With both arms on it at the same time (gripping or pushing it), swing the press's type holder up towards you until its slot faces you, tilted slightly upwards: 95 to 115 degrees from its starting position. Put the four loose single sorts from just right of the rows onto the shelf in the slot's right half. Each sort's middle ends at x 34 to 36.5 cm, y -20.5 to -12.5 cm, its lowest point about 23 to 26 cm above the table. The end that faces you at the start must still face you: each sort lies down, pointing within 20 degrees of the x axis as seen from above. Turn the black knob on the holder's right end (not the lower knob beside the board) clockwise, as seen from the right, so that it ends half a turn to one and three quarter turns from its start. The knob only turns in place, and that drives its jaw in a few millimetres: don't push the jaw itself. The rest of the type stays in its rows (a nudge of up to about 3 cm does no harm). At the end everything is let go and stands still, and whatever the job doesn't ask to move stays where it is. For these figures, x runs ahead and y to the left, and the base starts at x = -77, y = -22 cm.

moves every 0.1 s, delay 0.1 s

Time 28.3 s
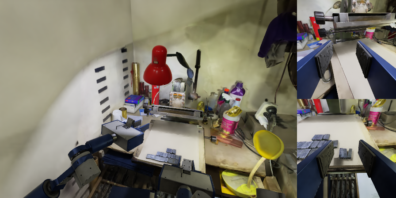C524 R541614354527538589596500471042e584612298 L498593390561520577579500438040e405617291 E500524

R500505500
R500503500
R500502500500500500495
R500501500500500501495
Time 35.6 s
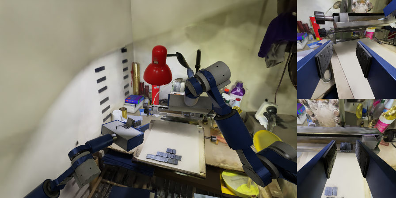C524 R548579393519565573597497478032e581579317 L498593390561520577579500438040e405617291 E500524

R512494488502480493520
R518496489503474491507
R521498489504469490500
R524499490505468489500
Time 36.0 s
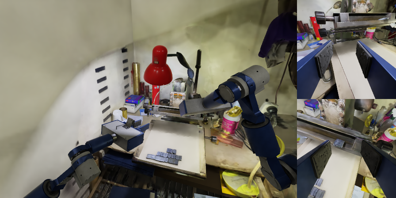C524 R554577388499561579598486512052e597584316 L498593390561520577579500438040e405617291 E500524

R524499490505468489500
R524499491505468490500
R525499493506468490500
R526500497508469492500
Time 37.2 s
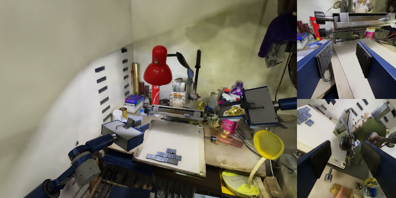C524 R585578390417538542508434575052e641588300 L498593390561520577579500438040e405617291 E500524

R502506505515486512500
R497507503513491513500
R494506501510495514500
R495504501507498510500
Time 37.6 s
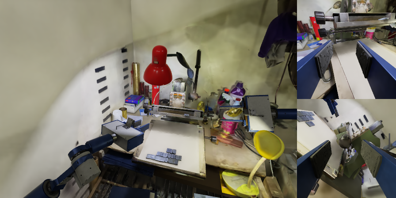C524 R585580392406515531508421561052e635588304 L498593390561520577579500438040e405617291 E500524

R496503501504499507500
R498501500503499503500
hold
hold
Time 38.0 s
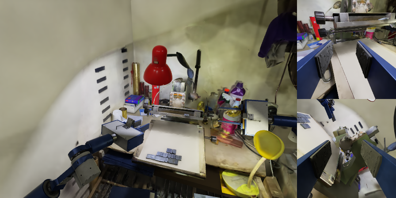C524 R584582392405505530514418556052e632591305 L498593390561520577579500438040e405617291 E500524

hold
R495500502500500500490
R490500504500500500490
R484500507
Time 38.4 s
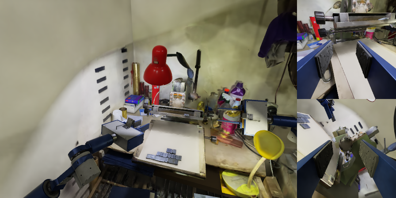C524 R583582393405504530514418556045e631591305 L498593390561520577579500438040e405617291 E500524

R479501509
R481501507
R486501505
R493500502500500500479
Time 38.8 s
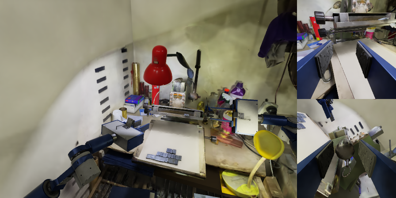C524 R576582395405504530514418556042e627592306 L498593390561520577579500438040e405617291 E500524

R498500501500500500479
R500500500500500500492
R500500500500500500492
R500499500500500500492
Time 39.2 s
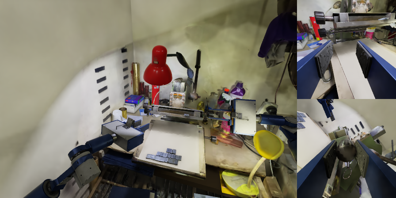C524 R574582395405505530513418556030e627592307 L498593390561520577579500438040e405617291 E500524

R500499500489500504490
R500500500478501508490
R500499500464502512490
R500500500453502516490
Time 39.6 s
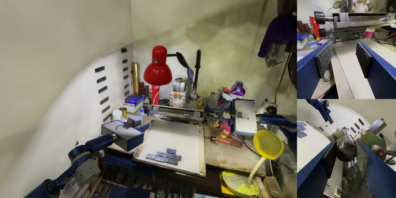C524 R574582396405505530520437575030e627592307 L498593390561520577579500438040e405617291 E500524

R500500500451503517490
R500499500451503517490
R500500500451502517490
R500500500451502517490
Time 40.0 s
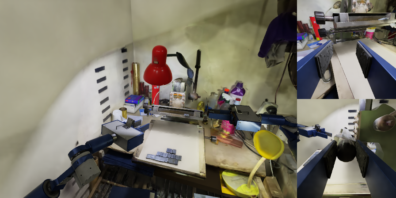C524 R574582396405505530530510595030e627592307 L498593390561520577579500438040e405617291 E500524

R500499500451503517490
R500500500450503517490
R500500499451502517490
R500500499451502517490
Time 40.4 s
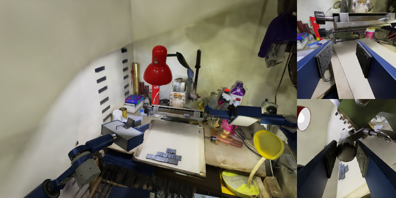C524 R574582396405505530524573564030e626592307 L498593390561520577579500438040e405617291 E500524

R499499499451503517490
R499499499450503517490
R500500499451502517490
R500500499451502518490
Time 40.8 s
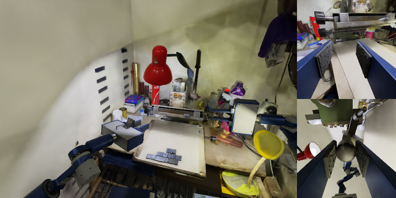C524 R575583396405506531504600493030e626592307 L498593390561520577579500438040e405617291 E500524

R499499499451503518490
R499499499451502517490
R500499500451502517490
R500499499451502517490
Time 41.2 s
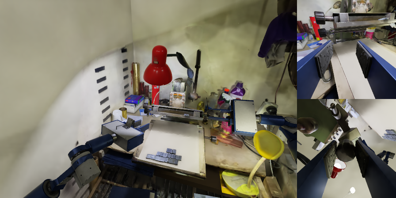C524 R574583396405505530478557421030e626592307 L498593390561520577579500438040e405617291 E500524

R500499499462502514490
R500499500472502510490
R500499500486501505490
hold
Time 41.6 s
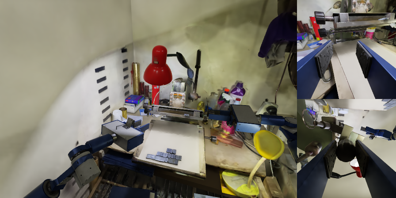C524 R574583396405505530470505405030e626592307 L498593390561520577579500438040e405617291 E500524

hold
hold
R499499499500500500514
R500499500500500500512
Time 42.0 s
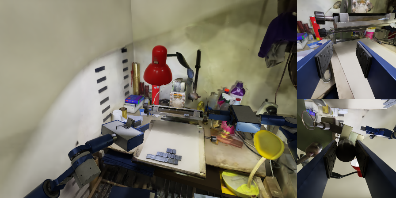C524 R574583396405505530470504405034e626592307 L498593390561520577579500438040e405617291 E500524

R500500500500499500505
hold
hold
hold
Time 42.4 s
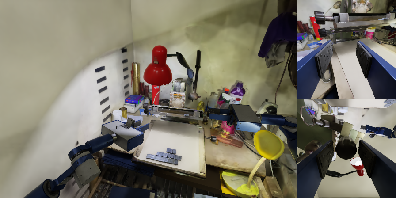C524 R574582396405504530471505405042e626592307 L498593390561520577579500438040e405617291 E500524

R505500498
R510499497
R518498494
R525498491
